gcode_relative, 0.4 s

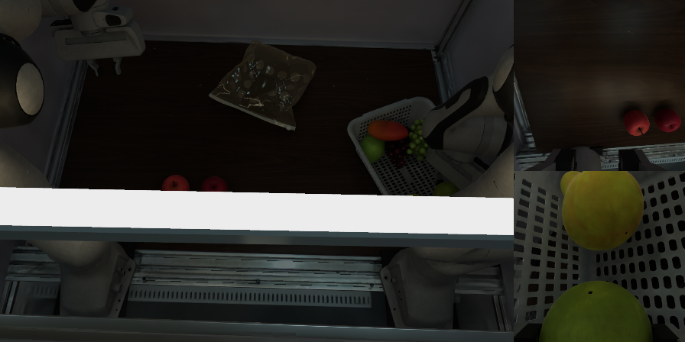R 212 -495 62, -52 6 -85, 82 32 -48, 64. L 401 376 273, -46 -12 -88, 4 -99 12, 27. Camera -298 19 1150, 45 -1 -89, 3 -100 2

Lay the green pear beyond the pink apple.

T1 G91 G1 X30.1 Y26.9 Z95.5 A0.0 B0.0 C0.0 S59.4
T2 G91 G1 X0.0 Y0.0 Z0.0 A0.0 B0.0 C0.0 S27.4
